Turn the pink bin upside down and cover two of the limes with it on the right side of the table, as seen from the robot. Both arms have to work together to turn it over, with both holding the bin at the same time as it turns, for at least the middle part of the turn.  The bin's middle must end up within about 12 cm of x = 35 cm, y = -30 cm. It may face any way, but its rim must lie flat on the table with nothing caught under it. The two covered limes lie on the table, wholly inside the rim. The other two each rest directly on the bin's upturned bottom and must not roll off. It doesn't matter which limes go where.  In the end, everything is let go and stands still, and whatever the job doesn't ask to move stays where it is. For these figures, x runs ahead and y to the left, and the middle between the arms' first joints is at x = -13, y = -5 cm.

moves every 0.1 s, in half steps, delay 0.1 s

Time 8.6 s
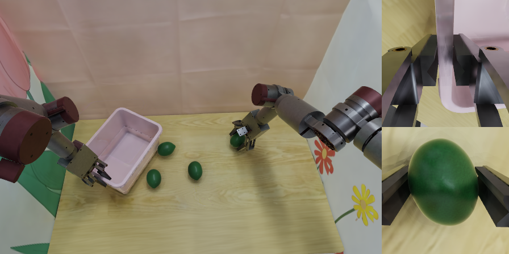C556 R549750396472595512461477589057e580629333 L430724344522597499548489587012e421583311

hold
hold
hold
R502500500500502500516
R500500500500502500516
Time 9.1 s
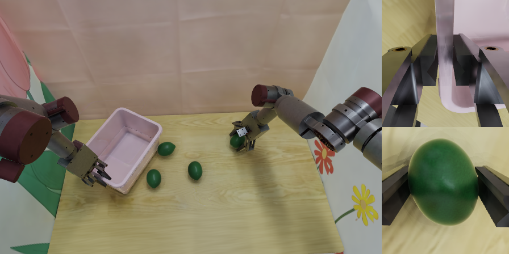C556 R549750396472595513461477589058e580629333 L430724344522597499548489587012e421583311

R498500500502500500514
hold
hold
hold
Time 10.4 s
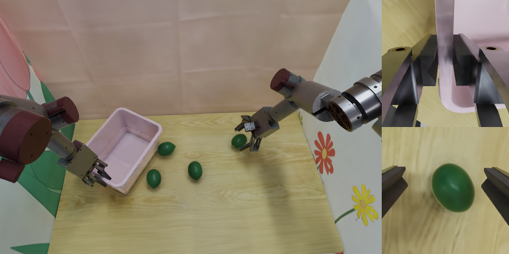C556 R546733387457590512494484598071e581607334 L430724344522597499548489587012e421583311

R449478450476546534500
R447482448474546531500
R442484443475546527500
R438484441473546525500
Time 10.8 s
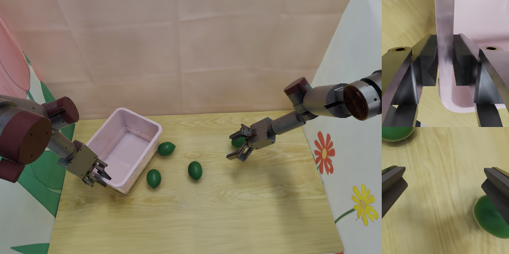C556 R534729375442580514530505595071e585601335 L430724344522597499548489587012e421583311

R432486436472548521506
R431490432472552515506
R432494436478552502507
R436498439483550492505
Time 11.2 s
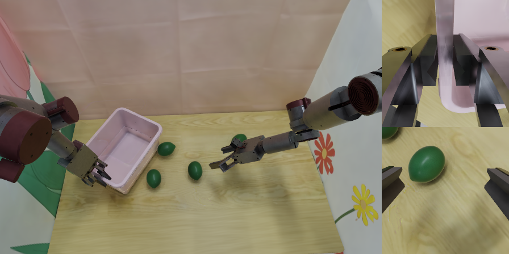C556 R521727363441577523562526574077e581596330 L430724344522597499548489587012e421583311

R447502452492540481505
R459510467499532474500
R470512483502520480500
R481516488502510486500
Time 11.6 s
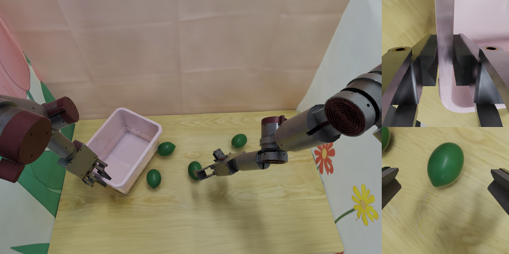C556 R511728356459585533581517555081e567591319 L430724344522597499548489587012e421583311

R494512495501504492500
R499506494
R502502496
R502502496
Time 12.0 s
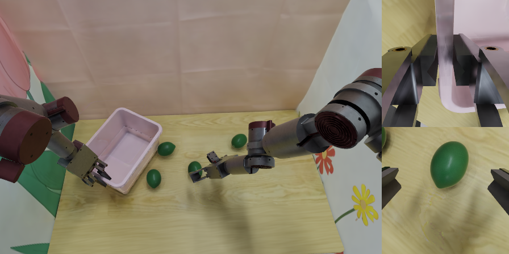C556 R511730357463586535583514553081e563593315 L430724344522597499548489587012e421583311

R502502496
R504502498
hold
R497516508500502500500
R492534515500504498500
R486556521
R481570524498504498500
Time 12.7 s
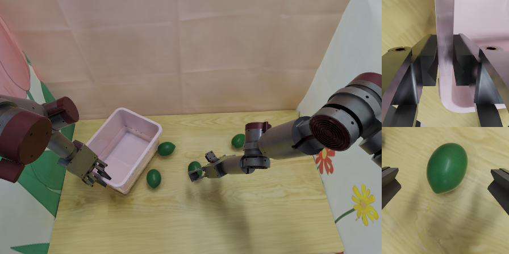C556 R508736360464586536585514551081e562599317 L430724344522597499548489587012e421583311

R486564519
R489552513
R493540511
R495534508
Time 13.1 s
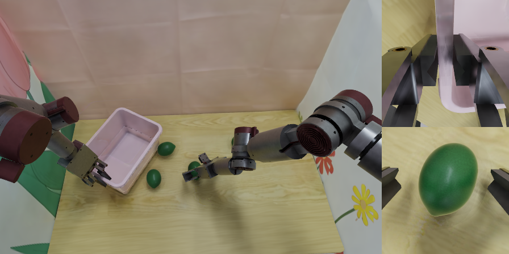C556 R505746364465586536585514550081e562610320 L430724344522597499548489587012e421583311

R498520504500500500460
R502508500500500500460
R500500500500500500460
R500500500500500500460
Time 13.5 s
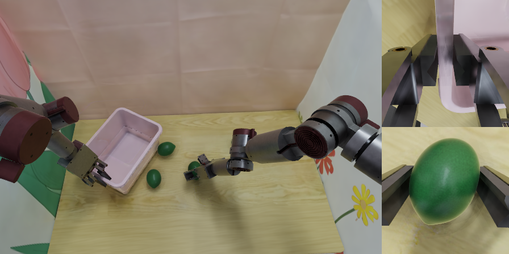C556 R505749365465587536585514550058e563614321 L430724344522597499548489587012e421583311

R500500500500500500460
R502502500500500500460
R502500500
R500500500
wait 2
R510482501 L500478500
